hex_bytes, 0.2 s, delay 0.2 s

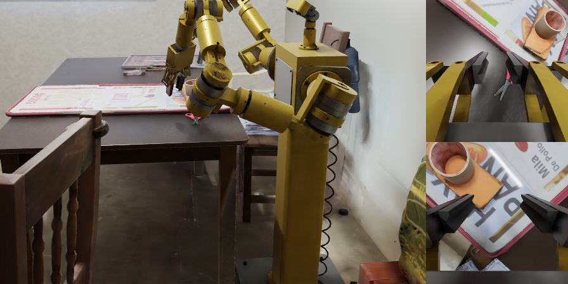R -90 401 2103, -22 95 -22, -77 -3 63, 73. L -136 419 1690, -18 78 60, 76 -27 58, 31. Camera 542, 0 34 94, 100 0 0

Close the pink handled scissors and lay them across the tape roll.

8008008008008008002D763C74568D7A17B07CAA54
